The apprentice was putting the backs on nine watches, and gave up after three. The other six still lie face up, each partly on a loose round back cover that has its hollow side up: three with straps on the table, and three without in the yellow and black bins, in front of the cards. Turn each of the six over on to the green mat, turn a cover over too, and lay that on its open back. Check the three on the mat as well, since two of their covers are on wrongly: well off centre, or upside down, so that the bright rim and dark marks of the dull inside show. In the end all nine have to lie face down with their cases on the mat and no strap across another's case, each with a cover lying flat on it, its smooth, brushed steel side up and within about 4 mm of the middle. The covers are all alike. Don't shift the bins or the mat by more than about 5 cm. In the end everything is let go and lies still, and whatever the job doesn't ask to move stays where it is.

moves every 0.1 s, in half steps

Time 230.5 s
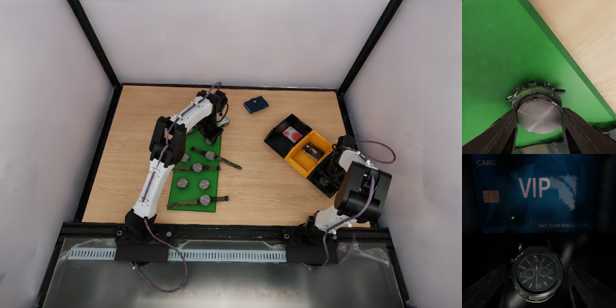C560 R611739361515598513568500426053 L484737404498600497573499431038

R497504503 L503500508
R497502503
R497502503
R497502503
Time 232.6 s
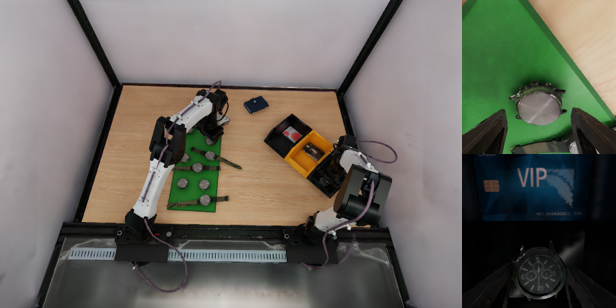C560 R610734359514598513568500426047 L484736404499600498574500432055

R489384495 L520410493515484465500
R478380491504502502490 L532398485525474441500
R468382484502502505490 L548384490536468420500
R440396492512508518490 L560380501543466403500
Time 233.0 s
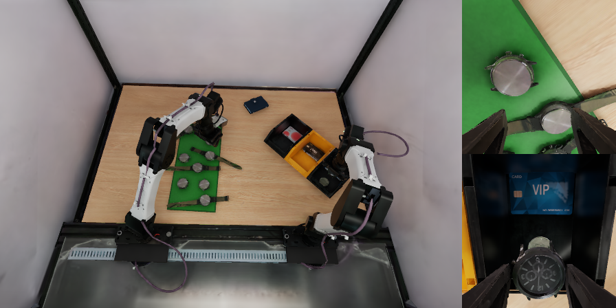C560 R608718360514598517568503427047 L486729395517599501579487440055

R417408502520512530490 L570382519547466394500
R380428523533516551490 L578386526545474389532
R355436541544520566490 L581388523542482390532
R336440559546522582490 L581380519540494389521
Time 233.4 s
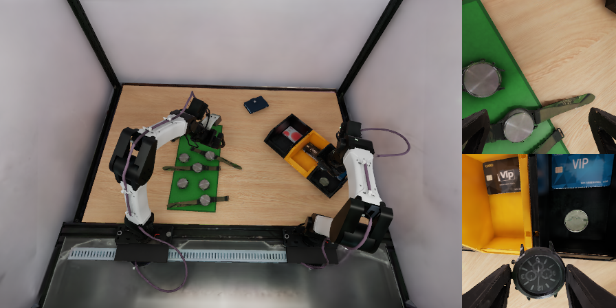C560 R592709362496595531563527427047 L492723391554582519577461450087

R327444566546520593490 L579366518541504391500
R323448571536514600490 L575356512542514394500
R320446576528506605490 L571350506543524399500
R321436581520496606490 L566348497544534406500
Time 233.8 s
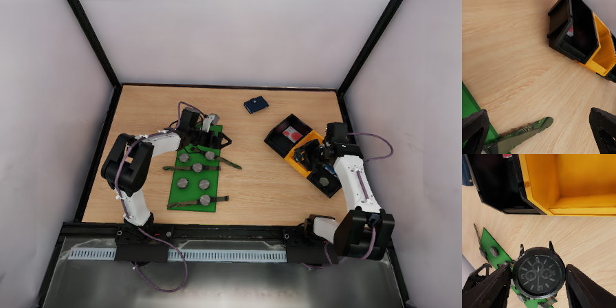C560 R568706370460580545540560431047 L502715390583551524555437445087

R320430583513488608490 L559346488544544410500
R319428580501478607490 L557356483543548423500
R319424576495468604490 L551380476539552434500
R331420568490462596490 L547408472534546451500
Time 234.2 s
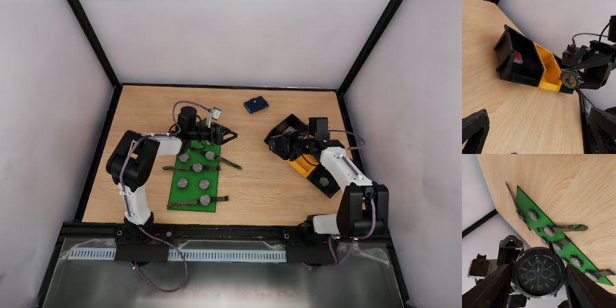C560 R543704380425555537516569430047 L510701389598517513521431431087

R344412560491458588490 L546420474530540460500
R382404548497464568490 L540426482529528471500
R410402538505470554490 L536430487526520479500
R446412521509480536490 L523444492521512485500
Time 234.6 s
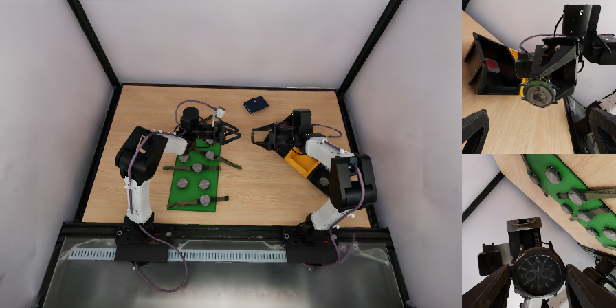C560 R527700387408533523505567426047 L515697387600506502505433426087

R465428511510486524490 L512456498518506488500
R478444506508488516490 L508464501515504491500
R483454504508490512490 L506468502514504493500
R483460504507492509490 L506472502514504493500
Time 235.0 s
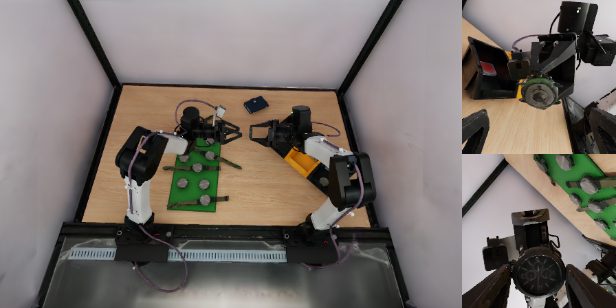C560 R525696388406527521503568427047 L516695387600504502504434425087

R485462505508492508490 L506472500514504493500
R488468504506494507490 L506474500513504495500
R491478501505496504490 L504482500509502495500
R496494498 L503490499
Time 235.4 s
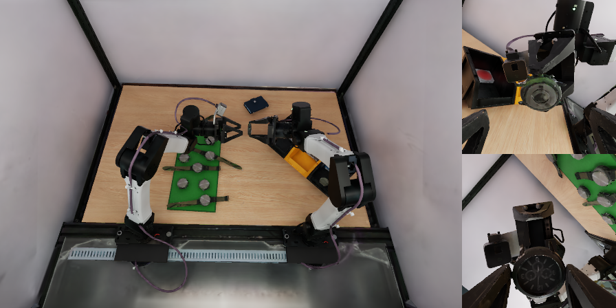C560 R524692389405523519503570429047 L517692387600501500501439421087

hold
hold
L500504500
L499506502
L499506502
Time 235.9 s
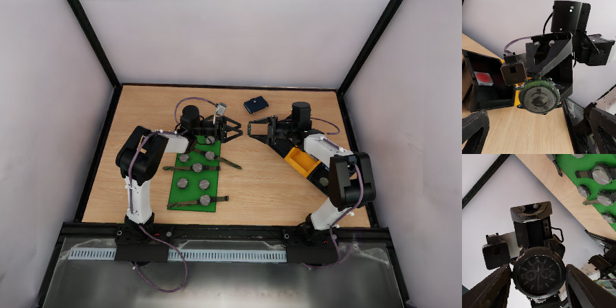C560 R523692388405523519503570429047 L517691387600500500500439420087

L500504500
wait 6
L503502499
L504502500
L513500499
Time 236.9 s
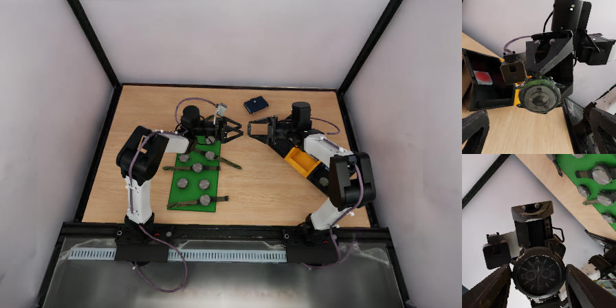C560 R523692388405523519503570429047 L517691386600500500500439421087

L522500499
L530498502
L534498506
L530500511
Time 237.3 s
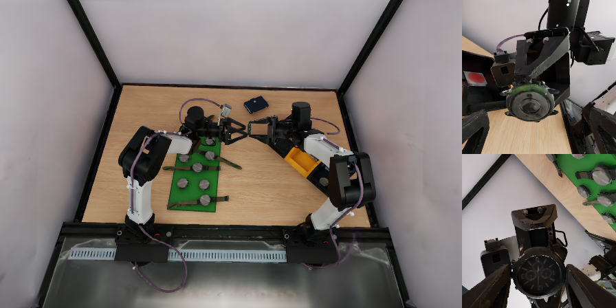C560 R523692389405523519503570429047 L522691384600500498498440420087

L525502513
L518504514
L511502515
L507502514
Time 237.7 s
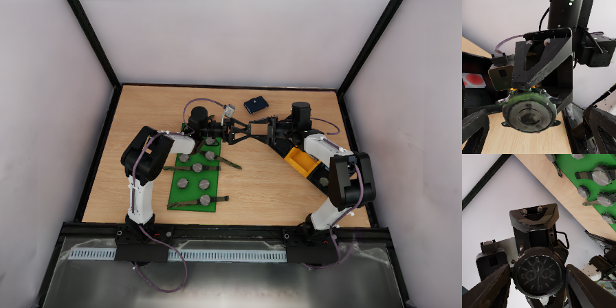C560 R523692389405524519503570429047 L524691385600500498499439421087

L504502512
L504502512
L504502510
L504502510
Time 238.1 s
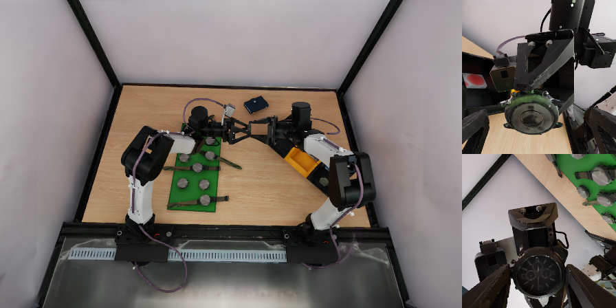C560 R523692389405524519503570429047 L524691385600500499499439421087

L502502510
L502502505
hold
hold
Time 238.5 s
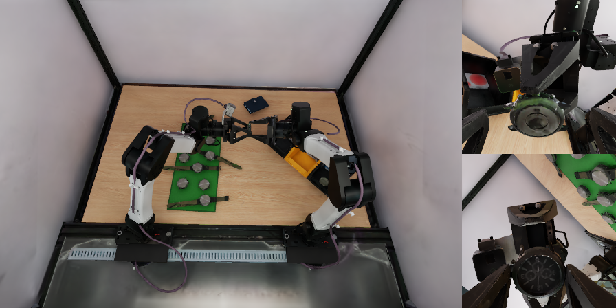C560 R523692389405524519503570429047 L525691386600501500500438421087

hold
hold
L500498500502502501460
L500498500502502501460
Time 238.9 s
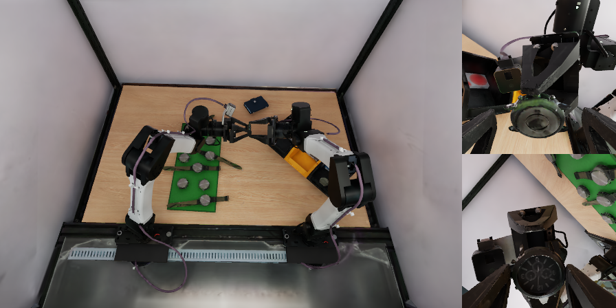C560 R523692388405524519503570428047 L525692387600501500501438422063

L498498499502502501464
L499498497503502499486
L499498497503502499487
L499498497503502499488
L499498497
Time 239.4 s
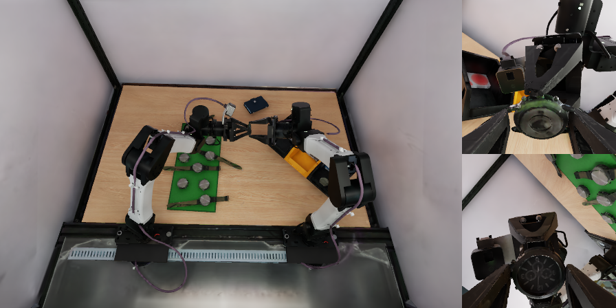C560 R523692388405524519503570429047 L525692387600501501501438422051

R500500500500500500528 L499498497
R500500500500500500528 L499498497
R500500500500500500522
hold
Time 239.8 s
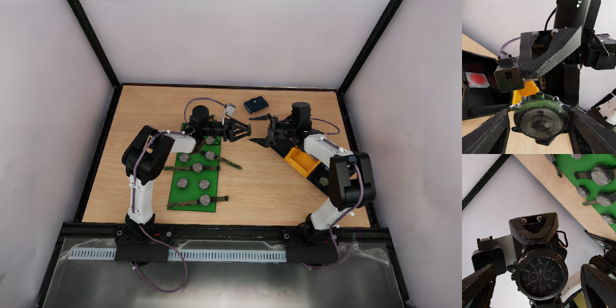C560 R523692388405524519503570428073 L525692386600501499500438421051

L499496502
L499496502
R504498500 L495496502
R509498499 L492498503
R525498497 L481500505499496502490
R539496495501502498500 L470504505498494504490
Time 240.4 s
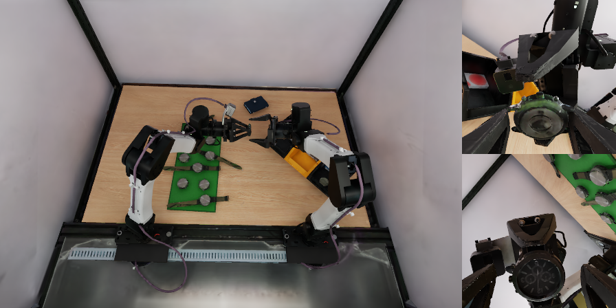C560 R524693388405524519503569428073 L525692386600501499500439421051

R567500485505510487500 L450518510491484511490
R589500474507516477500 L430530516483472521490
R614512457511526459500 L409544525472456536490
R633532447510534441500 L400546532469444548490
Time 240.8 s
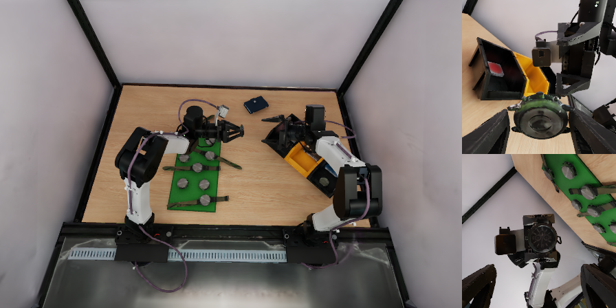C560 R538691386411533531504573432073 L516696389599510510514434426051

R647554438501536425500 L391558537465438563490
R655568435495534413500 L385582536457436575490
R661576431483524406474 L379606534452442588490
R665576428476514403474 L376610532449448596490
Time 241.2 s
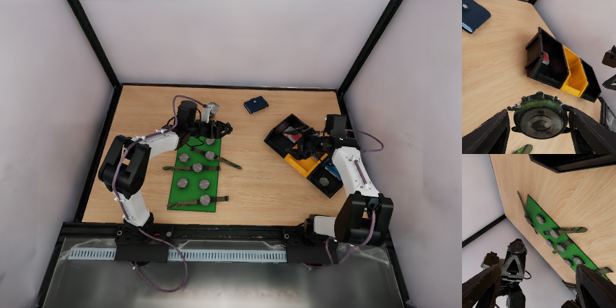C560 R560697378436562546518570431057 L503703396585542532553435445051

R668566425467502404483 L369602527450460603490
R669556423462490404500 L364602519449470606490
R669552419452478408500 L358618508441482614490
R667552416442468415500 L351630494433492617490
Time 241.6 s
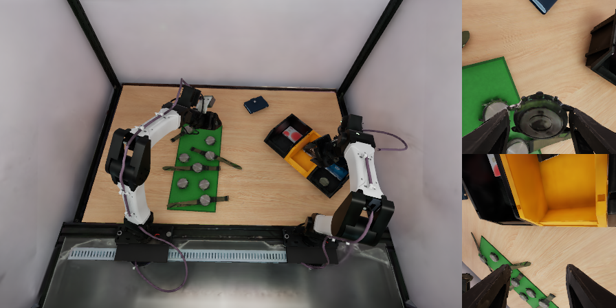C560 R583705369469589534544545422048 L489711406553578533583459463051

R653554419438464426500 L353626479431500612490
R638552424439462438500 L356612470434508607490
R602548439452468454500 L377594457443508584490
R577544456464476467500 L396578452452508567490
